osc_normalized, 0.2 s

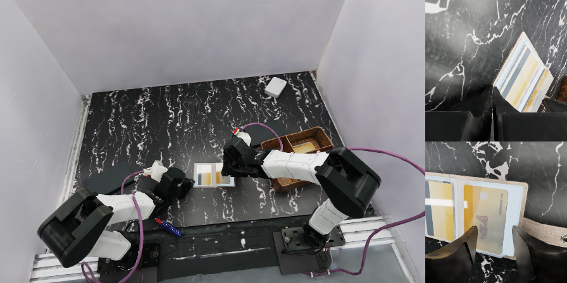R 263 -59 36, 53 26 -81, 1 -95 -30, 42. L 245 91 16, 70 -26 -67, 44 -58 69, 0. Camera -143 26 891, 54 -4 -84, -10 -99 -2

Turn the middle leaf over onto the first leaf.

[0.002, 0.017, -0.005, 0.000, 0.000, 0.000, 0.03, 0.000, 0.000, 0.000, 0.000, 0.000, 0.000, 1.00]
